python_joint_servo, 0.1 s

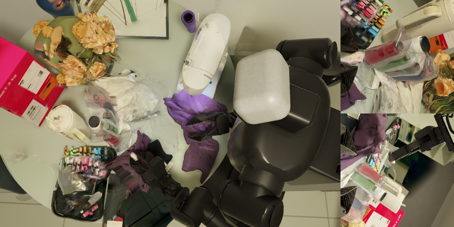R joints 35 -29 35 -111 38 -19 -20, 230 26 157, 78 62 -2, 54 -65 54, 48. L joints 36 18 4 -143 -4 40 -16, 383 219 156, 82 -25 -51, -40 -89 -21, 21. Camera 192 287 1258, 12 -26 -96, -90 -43 0
right.servo_j([0.617, -0.510, 0.615, -1.934, 0.670, -0.333, -0.350])
right.gripper.move(0.048)
left.servo_j([0.627, 0.318, 0.071, -2.492, -0.063, 0.697, -0.281])
left.gripper.move(0.021)

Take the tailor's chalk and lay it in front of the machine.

right.servo_j([0.587, -0.479, 0.625, -1.929, 0.698, -0.299, -0.330])
right.gripper.move(0.049)
left.servo_j([0.668, 0.326, 0.045, -2.483, -0.078, 0.620, -0.257])
left.gripper.move(0.008)
